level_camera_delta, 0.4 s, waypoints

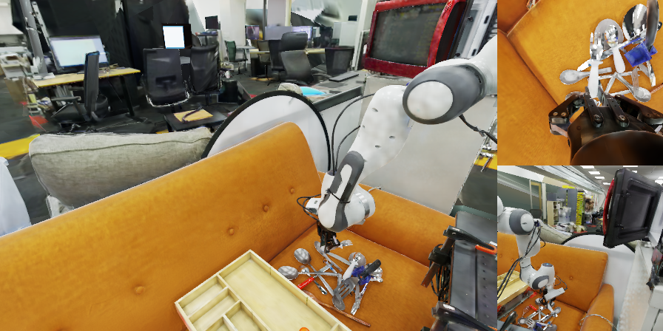R 274 768 685, -1 100 0, 24 0 -97, 24. Camera 848, -2 49 87, 100 3 0

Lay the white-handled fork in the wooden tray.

R447366455499530497476
